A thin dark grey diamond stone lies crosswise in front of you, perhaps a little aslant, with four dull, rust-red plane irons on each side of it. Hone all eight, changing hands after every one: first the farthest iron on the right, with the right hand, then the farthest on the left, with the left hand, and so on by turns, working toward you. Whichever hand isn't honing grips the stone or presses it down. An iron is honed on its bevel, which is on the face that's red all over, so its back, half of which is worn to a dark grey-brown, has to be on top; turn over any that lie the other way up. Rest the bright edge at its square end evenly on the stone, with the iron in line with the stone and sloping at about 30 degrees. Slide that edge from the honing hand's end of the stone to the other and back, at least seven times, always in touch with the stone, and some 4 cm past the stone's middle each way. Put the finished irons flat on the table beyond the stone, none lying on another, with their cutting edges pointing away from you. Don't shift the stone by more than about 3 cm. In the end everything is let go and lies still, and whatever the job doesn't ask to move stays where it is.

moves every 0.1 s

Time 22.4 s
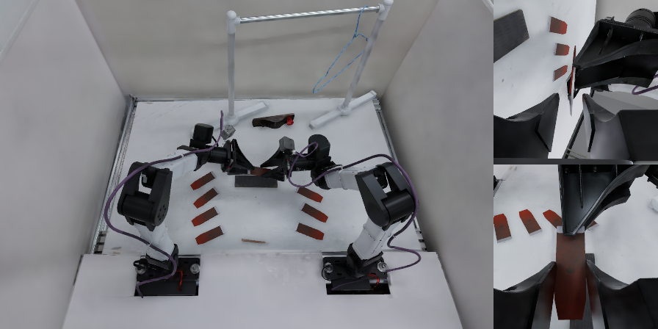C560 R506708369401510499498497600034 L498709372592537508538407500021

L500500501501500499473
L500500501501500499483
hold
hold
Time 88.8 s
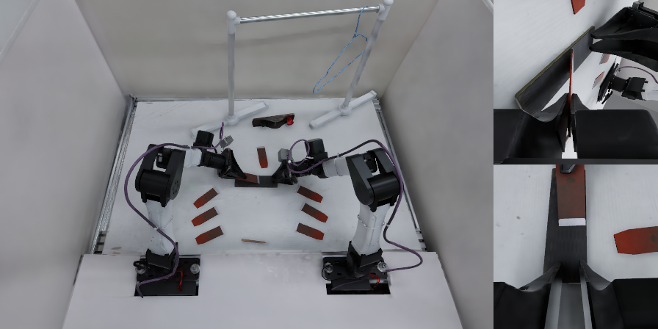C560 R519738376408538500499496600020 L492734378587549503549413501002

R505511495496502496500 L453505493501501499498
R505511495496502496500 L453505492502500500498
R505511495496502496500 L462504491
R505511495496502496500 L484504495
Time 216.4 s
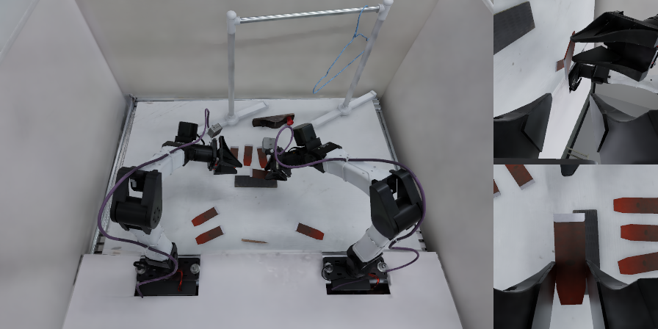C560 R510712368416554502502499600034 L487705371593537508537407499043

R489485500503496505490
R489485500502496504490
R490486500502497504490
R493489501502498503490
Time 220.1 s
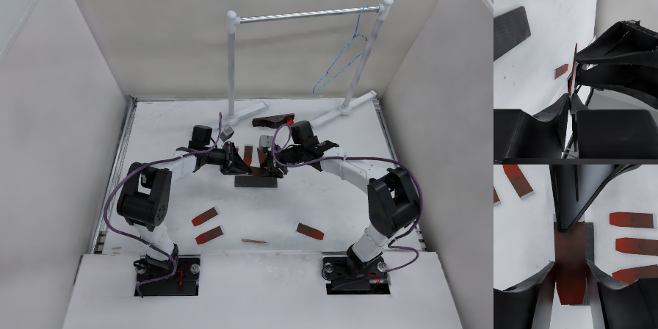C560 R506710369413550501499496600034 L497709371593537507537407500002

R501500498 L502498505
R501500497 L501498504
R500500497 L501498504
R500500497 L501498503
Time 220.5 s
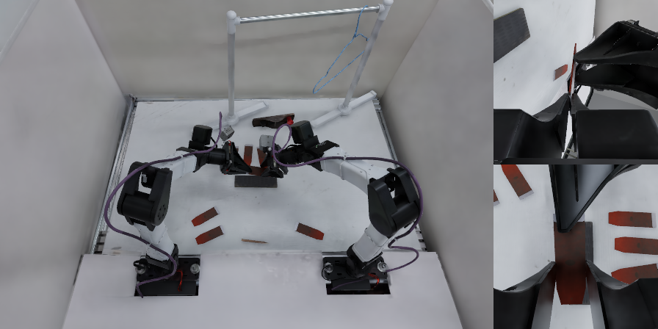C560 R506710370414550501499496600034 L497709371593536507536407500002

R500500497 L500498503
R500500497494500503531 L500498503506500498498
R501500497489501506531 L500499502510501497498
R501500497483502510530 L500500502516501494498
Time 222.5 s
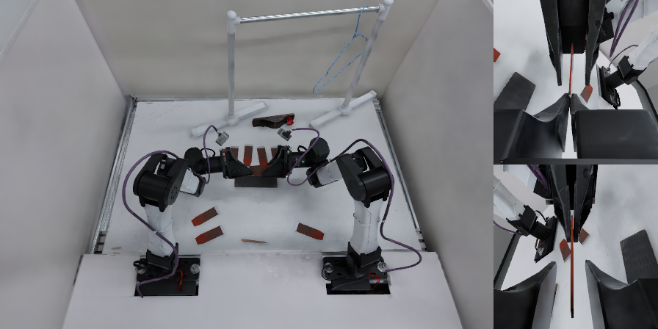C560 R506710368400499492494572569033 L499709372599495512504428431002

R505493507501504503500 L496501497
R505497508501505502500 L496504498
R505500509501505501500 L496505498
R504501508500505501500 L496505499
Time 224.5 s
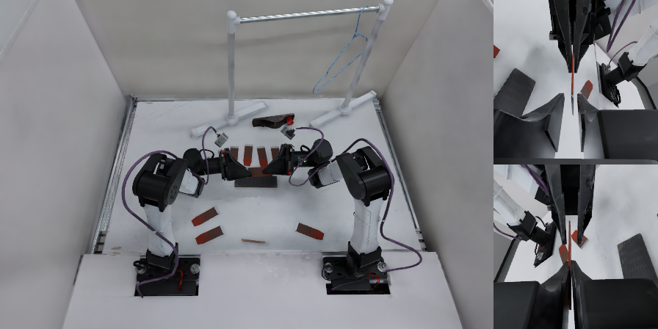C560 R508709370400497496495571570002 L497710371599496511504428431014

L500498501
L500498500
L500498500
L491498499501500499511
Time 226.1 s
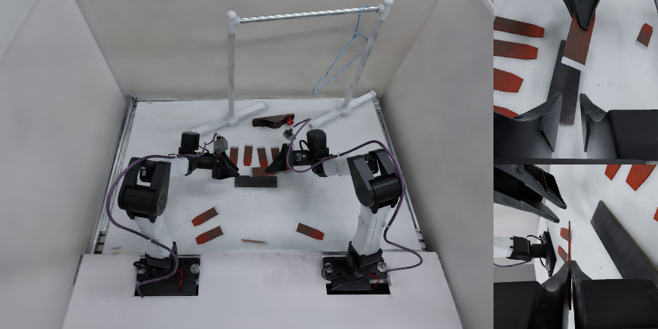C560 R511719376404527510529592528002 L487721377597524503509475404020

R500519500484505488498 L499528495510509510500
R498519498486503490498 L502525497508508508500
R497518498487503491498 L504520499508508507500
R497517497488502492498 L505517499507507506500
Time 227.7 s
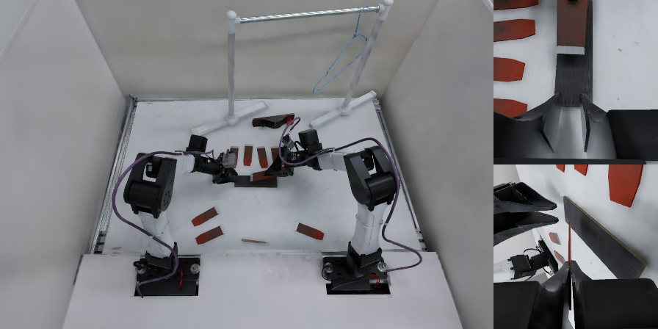C560 R511728377412548509548588499002 L486732377590543499499500400020

L504498497498501497500
L502497498498501497500
L502498498
L501498499
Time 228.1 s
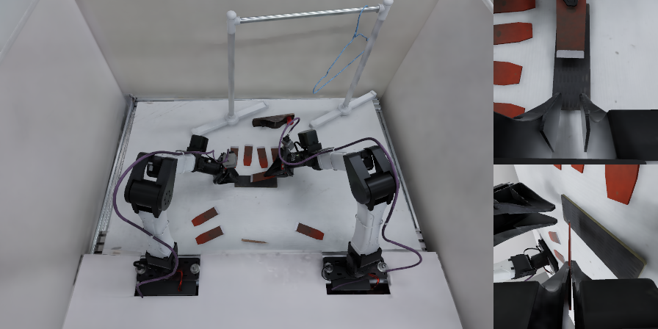C560 R511728376413548508548588498002 L487732377591542498498499400020

hold
hold
hold
hold
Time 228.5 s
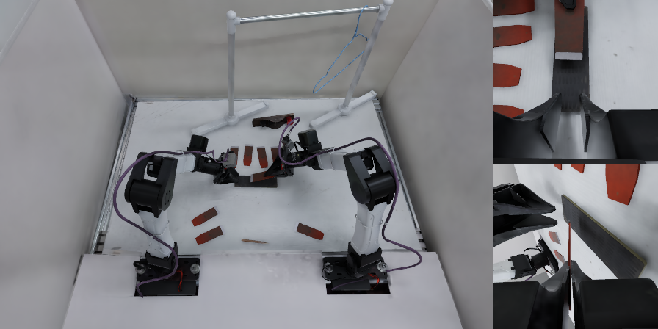C560 R511728376413548508548588498002 L487732377591541497498498400020

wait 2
R510501497501496503498 L497505501
R521502494501493506498 L495509502
R531504494500492506498 L496512502
R537507495498493505498 L496512502
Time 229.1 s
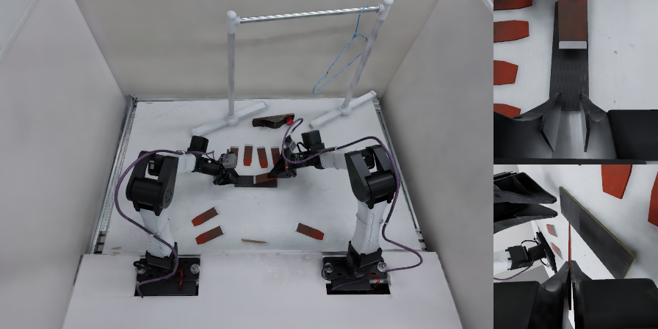C560 R514729375411545504546589502002 L487733376591541497498496400020

R536510491497495504498 L497509502
R531513484495496504498 L498507503504501500500
R524512482495497503498 L498506504504501500500
R520510483495498503498 L498508503504501500500
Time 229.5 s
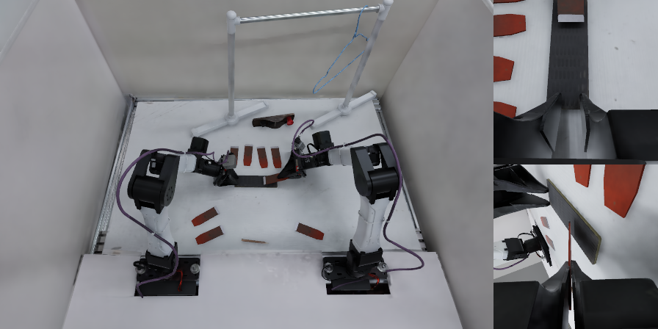C560 R524732376410543502543590503002 L487736376591541496498495400020

R518513486496500499498 L498508503504501500500
R517516490497501496498 L498509503504500500500
R506514497498503493498 L498510503504500501500
R495512504500505491498 L497511502503500501500
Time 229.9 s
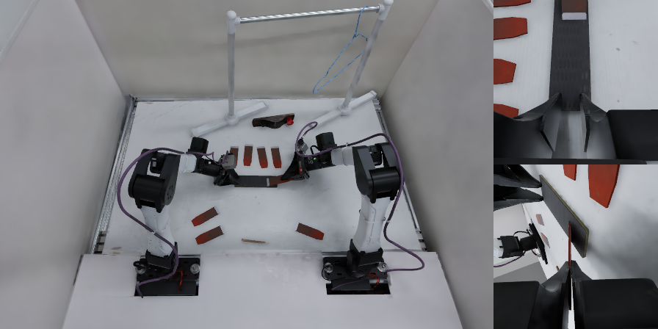C560 R527733375410544502544590504002 L487736377592539496497497400020

R486510504499505492498 L497512501502500502500
R481510505500505492498 L496512500502500502500
R477509504500505492498 L496512500502499503500
R476509503500505492498 L496512500502499504500
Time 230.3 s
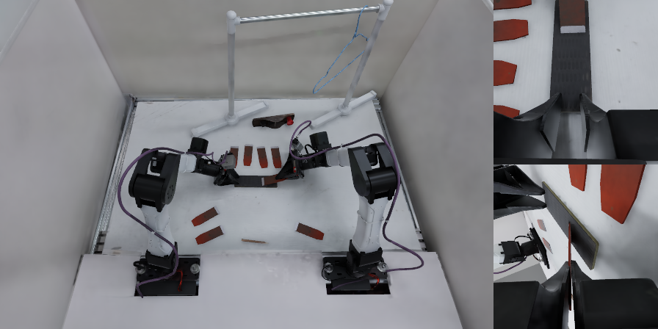C560 R521733376411546503546589503002 L487736377592538496496497400020

R476509502500506492498 L496511500502499504500
R477509502499506492498 L496510500501499504500
R477509502499507492498 L495510500501499504500
R477509501499508492498 L496510500501499504500
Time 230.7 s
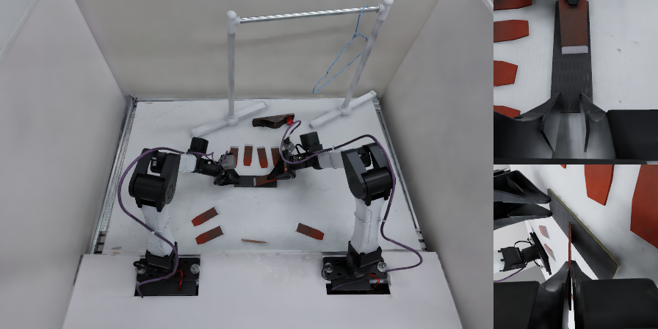C560 R513733376412548503548588503002 L487736377592538496496498400020

R477509501499509492498 L496510499501499504500
R477509501498509492498 L496510499501499504500
R479509501498510493498 L496510499501499504500
R480509500498510493498 L496510499501499504500
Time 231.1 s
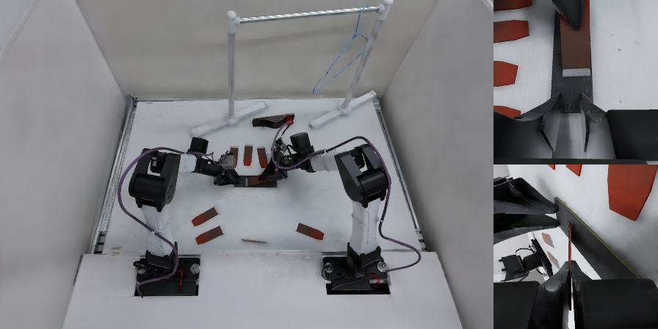C560 R505733375413549506550587501002 L487736377592538496496498400020

R502511499497506494498 L496509499500499504500
R524513497497502495498 L496509499500499503500
R535515496496500495498 L496508499499499503500
R547515495497498496498 L496508499499499503500
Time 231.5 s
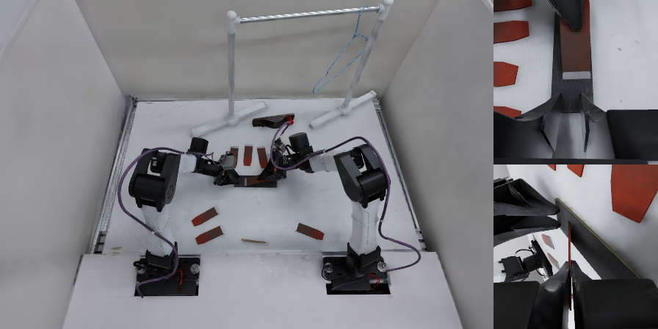C560 R506733375413549505550587502002 L487736377592538496496499400019

R554514495498498497498 L496508499499498503500
R555514495498498497498 L496508499499498503500
R556513493498499498498 L496508499499498503500
R556512491499499498498 L496508499499498504500
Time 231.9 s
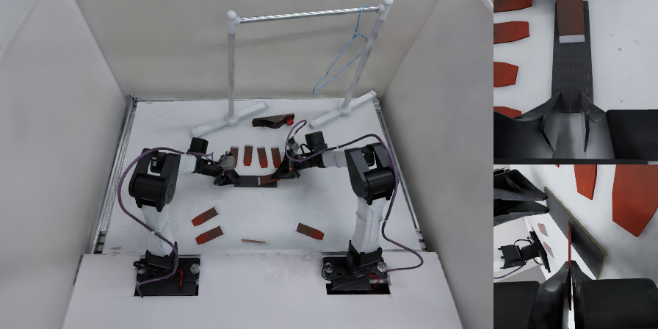C560 R520733376411546504546589503002 L487736377593537496495500400019

R545512491499500497498 L496508499499498504500
R522511494499501495498 L496508499498498504500
R500511498499502494498 L496508499498498504500
R487510499500502493498 L496508499498498504500
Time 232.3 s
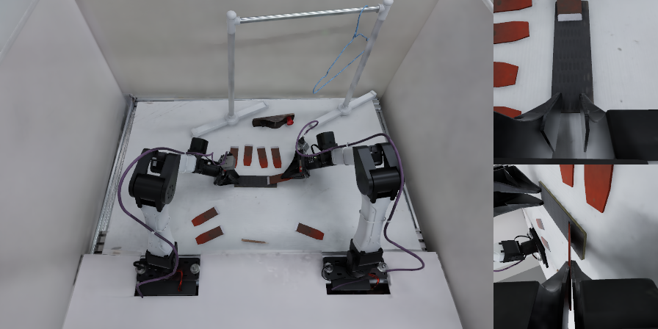C560 R527733377411545505545589503002 L487736377593537496495500400019

R479510499499503493498 L496508499498498504500
R474510499500503492498 L496508499498498504500
R475510499499504492498 L496508499498498504500
R476510500498505492498 L496508499498498504500
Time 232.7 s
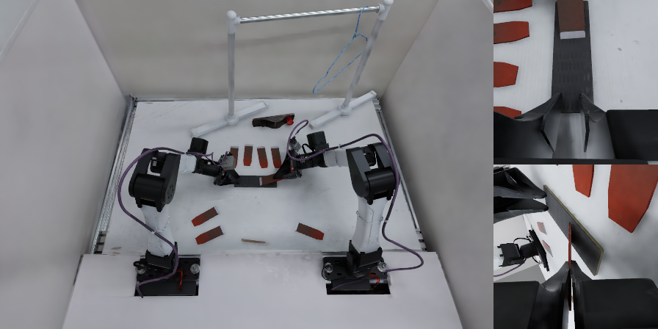C560 R519733376412546503547588504002 L487736377593537496495500400019

R478509500498506492498 L496508499498498504500
R477509500498507493498 L496508499498498504500
R477509501498508493498 L496508499498498504500
R477509500498509493498 L496508499498498504500
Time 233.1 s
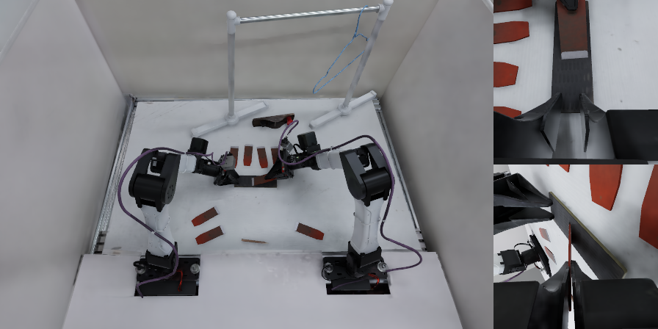C560 R511733376413548504549587503002 L487736377593537496495500400019

R477509500498509493498 L496508499499498504500
R479509499498509493498 L496508499499498504500
R480509499497510493498 L496508499499498504500
R502512497497506494498 L496508499498498504500
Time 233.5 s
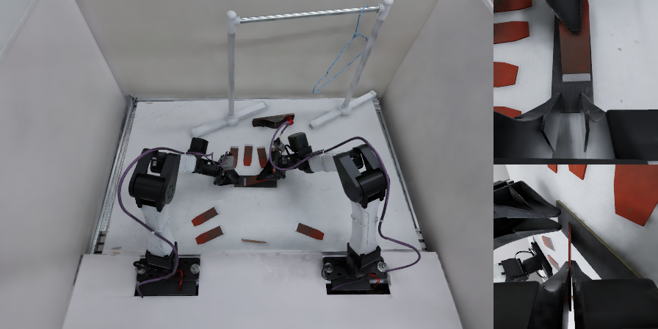C560 R504733375414550507550586501002 L487736377593537496495500400019

R524514496496501495498 L496508499498498504500
R535515495496499496498 L496508499499498504500
R547515494496498497498 L496508499498498504500
R554514495497498497498 L496508499498498504500
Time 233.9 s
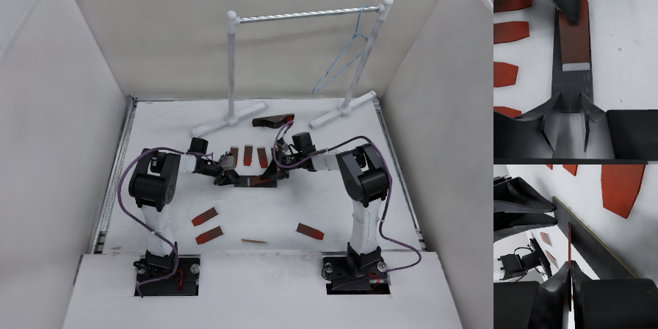C560 R509733376413549505549587502002 L487736377593537496495500400019

R554513494498498498498 L496508499498498504500
R555513492498498498498 L496508499498498504500
R555513490498499498498 L496508499498498504500
R545512489 L496508499498498504500
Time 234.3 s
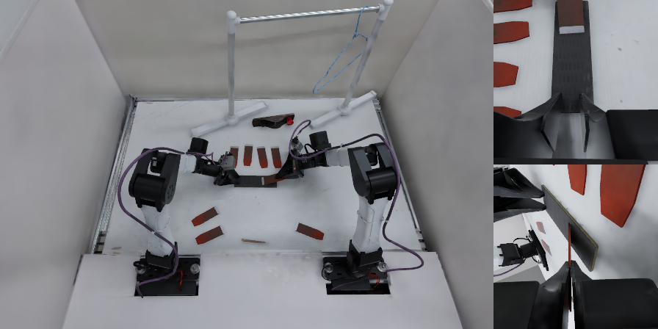C560 R522733377412546504547588503002 L487736377593537496495500400019

R522511493499501496498 L496508499498498504500
R500511497499502495498 L496508499498498504500
R486510499499502494498 L496508499498498504500
R479510499499503493498 L496508499498498504500
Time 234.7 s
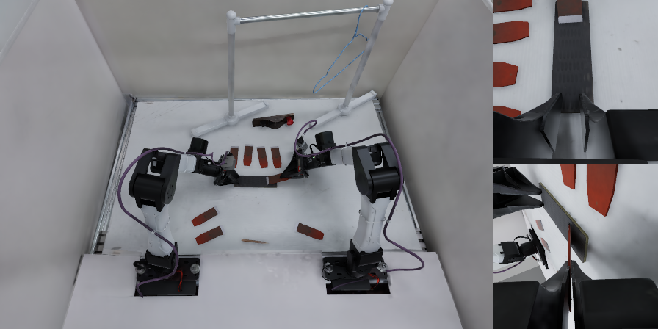C560 R525733377411546505546589503002 L487736377593537496495500400019

R475510498499503493498 L496508499498498504500
R475510498498504493498 L496508499499498504500
R476510499498505493498 L496508499498498504500
R477510499498506493498 L496508499498498504500
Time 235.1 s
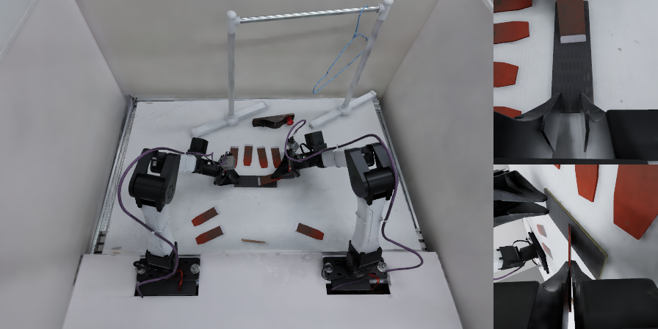C560 R517733377412547504548588504002 L487736377593537496495500400019

R477510499498507493498 L496508499498498504500
R477510498497507493498 L496508499498498504500
R477509497497508493498 L496508499498498504500
R478509497497508493498 L496508499498498504500
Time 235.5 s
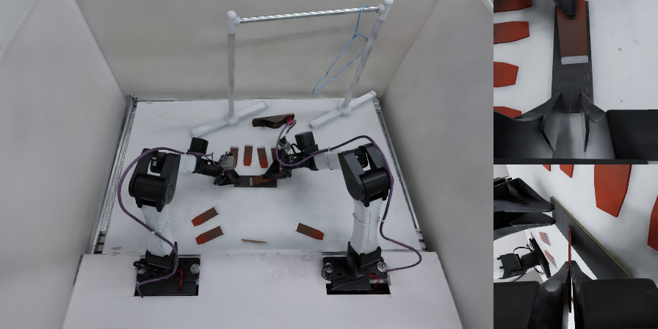C560 R509733376413549506550587503002 L487736377593537496495500400019

R479510497497509494498 L496508499498498504500
R480510497497509494498 L496508499498498504500
R502512496496505495498 L496508499498498504500
R524514494495501496498 L496508499498498504500
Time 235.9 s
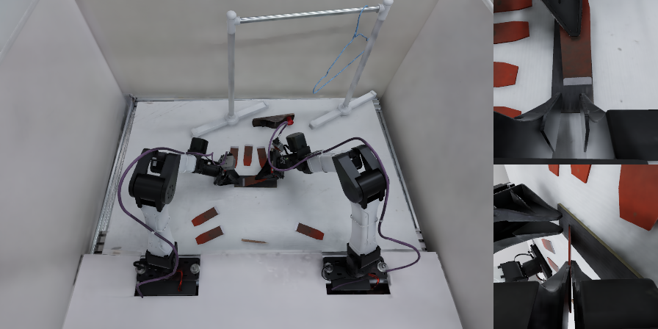C560 R503733376414551508551586502002 L487736377593537496495500400019

R536515493495499496498 L496508499499498504500
R547515492495497497498 L496508499498498504500
R551514493496498498498 L496508499498498504500
R551514492497498498498 L496508499498498504500
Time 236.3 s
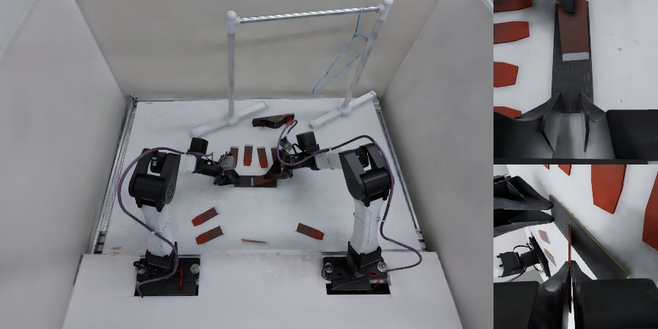C560 R513733377413549505549587503002 L487736377593537496495500400019

R541513491497498497498 L496508499499498504500
R534513489497499497498 L496508499498498504500
R529512488497499497498 L496508499498498504500
R528512489497500497498 L496508499498498504500
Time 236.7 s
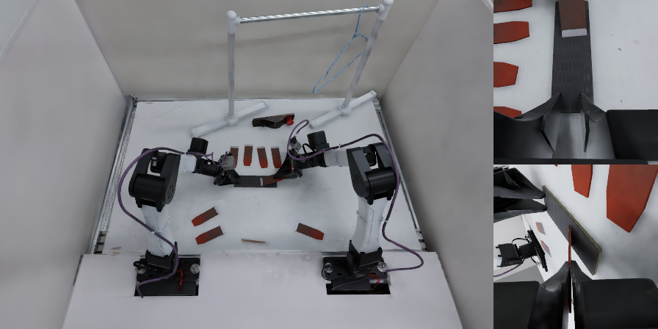C560 R521733377412547504547588505002 L487736377593537496495500400019

R527512490497500496498 L496508499498498504500
R524512490497501496498 L496508499498498504500
R520511491497501496498 L496508499498498504500
R516509493496501497498 L496508499498498504500
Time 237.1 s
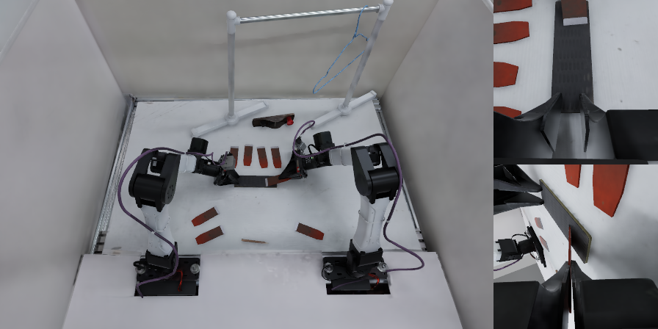C560 R525733376411546503546589505002 L487736377593537496495500400019

R512506495495502498498 L496508499498498504500
R510503497495502499498 L496508499498498504500
R508502499495503500498 L496508499498498504500
R506501499495502500498 L496508499499498504500
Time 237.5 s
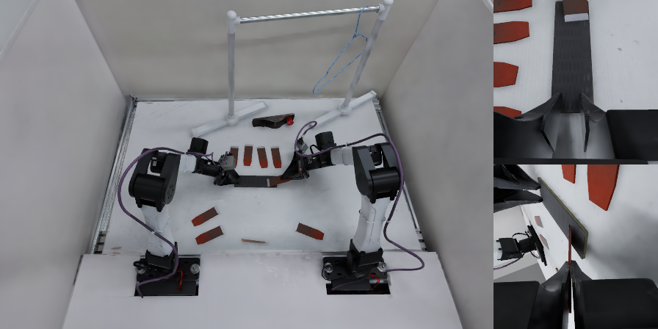C560 R527733376411546503546589504002 L487736377593537496495500400019

R506502499496502500498 L496508499498498504500
R505502499496502500498 L496508499498498504500
R505502498496502500498 L496508499498498504500
R505502498496502500498 L496508499498498504500
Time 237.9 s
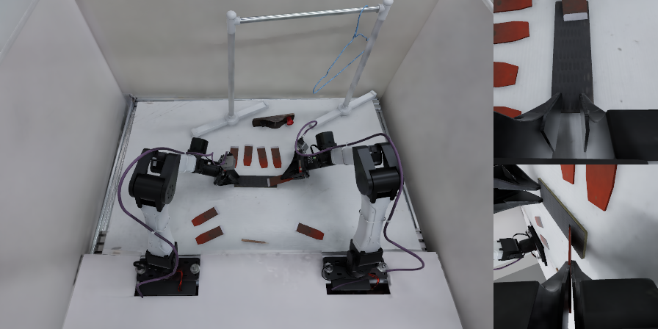C560 R527733376411545503546589503002 L487736377593537496495500400019

R504502498496502500498 L496508499498498504500
R503502497497501500498 L496508499498498504500
R501501497 L496508499498498504500
R500501497 L496508499498498504500
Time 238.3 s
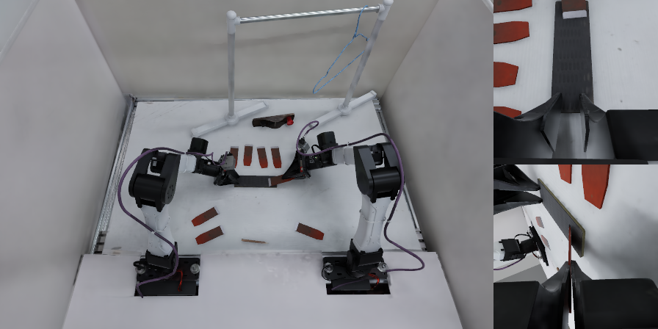C560 R528733376411545504545589502002 L487736377593537496495500400019

R500501497 L496508499499498504500
R500501498 L496508499498498504500
R500501498 L496508499498498504500
R500501498 L496508499498498504500
R500501498 L496508499498498504500
R500501499 L496508499498498504500
L496508499498498504500
R500501499 L496508499498498504500
R500501499 L496508499498498504500
L496508499498498504500
L496508499498498504500
R501501502499501499498 L496508499498498504500
R502502506 L496508499498498504500
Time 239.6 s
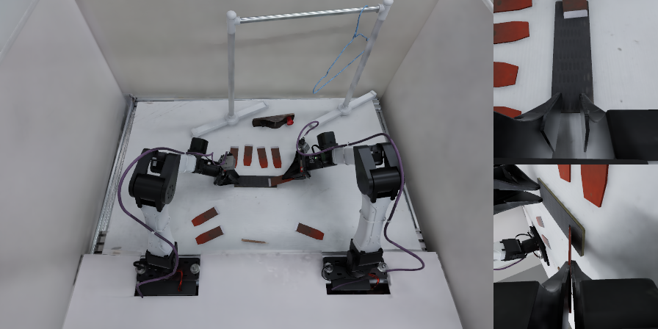C560 R528733376411545503545589501002 L487736377593537496495500400019

R495503508500502497498 L496508499498498504500
R489504511501503496498 L496508499498498504500
R482503511502503495498 L496508499498498504500
R477503513504503495498 L496508499499498504500
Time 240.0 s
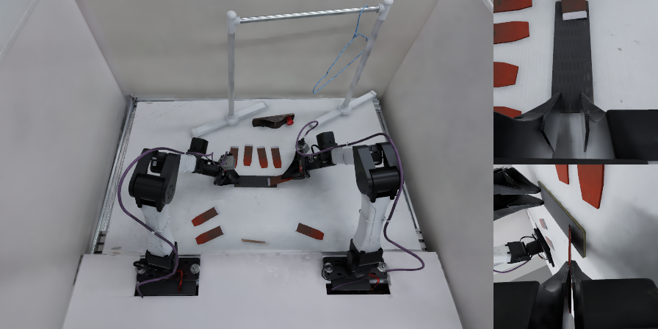C560 R527733376411546503546589496002 L487736377593537496495500400019

R473502512505502495498 L496508499498498504500
R472502511506502495498 L496508499498498504500
R473501510505502496498 L496508499498498504500
R473501511505503496498 L496508499498498504500
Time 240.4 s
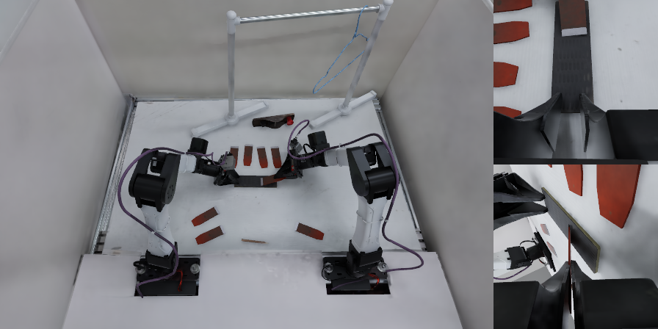C560 R519733377412547503547588496002 L487736377593537496495500400019

R472501510505503496498 L496508499498498504500
R472501510505504496498 L496508499498498504500
R472501510505504496498 L496508499498498504500
R472500510505505496498 L496508499498498504500
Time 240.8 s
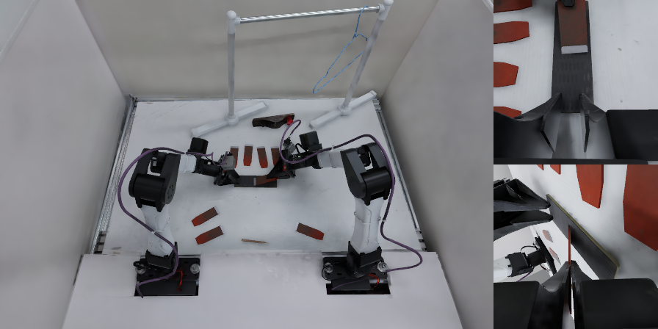C560 R513733377413549504549587495002 L487736377593537496495500400019

R472500509505505496498 L496508499498498504500
R471500509505506496498 L496508499498498504500
R472500508505506497498 L496508499498498504500
R473499508505506497498 L496508499499498504500
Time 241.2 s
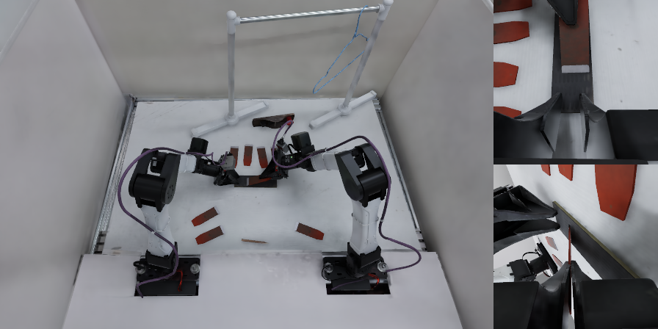C560 R505733376414550507550586494002 L487736377593537496495500400019

R495502506504502497498 L496508499498498504500
R516505504503498498498 L496508499498498504500
R527506502503496499498 L496508499498498504500
R538506501502495500498 L496508499498498504500
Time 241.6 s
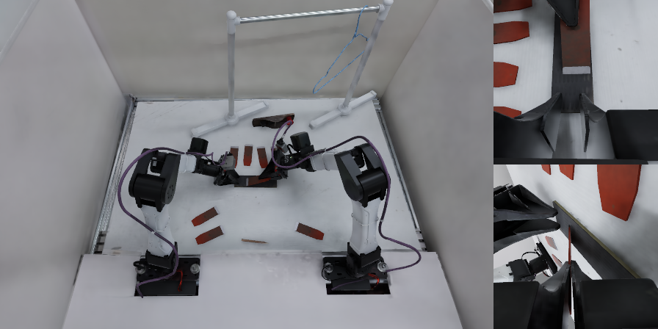C560 R507733376414550505550587494002 L487736377593537496495500400019

R545506502503495500498 L496508499498498504500
R547505501504495500498 L496508499498498504500
R548505500505496501498 L496508499498498504500
R548505499505497501498 L496508499498498504500
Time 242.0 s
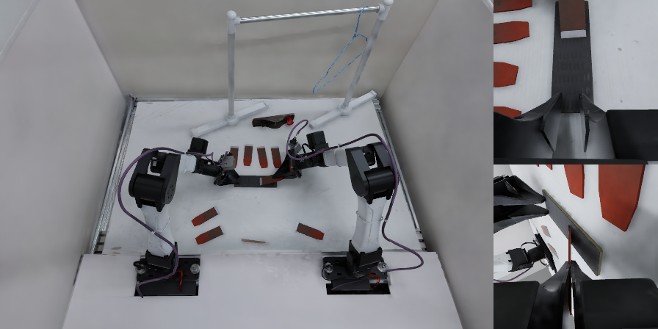C560 R519733377412548504547588494002 L487736377593537496495500400019

R538504499505497500498 L496508499498498504500
R517504502505498498498 L496508499498498504500
R495504505506499497498 L496508499498498504500
R483503508506499496498 L496508499498498504500
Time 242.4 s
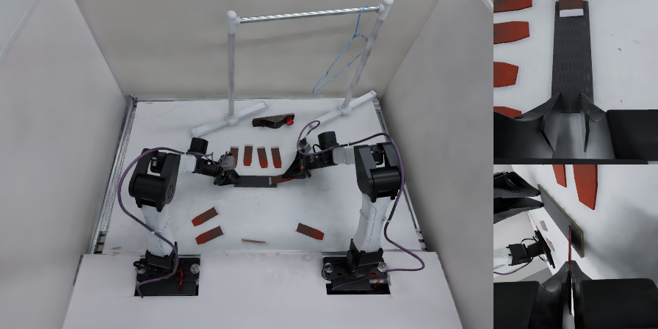C560 R528733377411546505546589495002 L487736377593537496495500400019

R475502508506499496498 L496508499498498504500
R472502508505500496498 L496508499498498504500
R472501509505501496498 L496508499498498504500
R473501510505502496498 L496508499498498504500
